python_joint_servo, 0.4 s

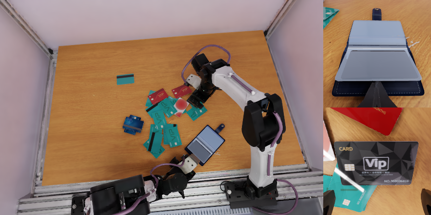R joints 19 127 100 -64 0 -27, 402 -168 33, -1 0 -100, 72 -70 -1, 92. L joints -80 115 30 57 -26 -14, 144 -90 16, 57 -70 -43, -77 -63 1, 0. Camera 68 32 864, 34 -1 -94, -9 -100 -2
right.servo_j([0.326, 2.210, 1.753, -1.109, 0.004, -0.473])
right.gripper.move(0.092)
left.servo_j([-1.395, 2.014, 0.527, 0.999, -0.458, -0.242])
left.gripper.move(0.000)

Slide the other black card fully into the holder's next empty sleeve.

right.servo_j([0.328, 2.204, 1.717, -1.076, 0.004, -0.465])
right.gripper.move(0.093)
left.servo_j([-1.401, 2.035, 0.525, 0.985, -0.459, -0.245])
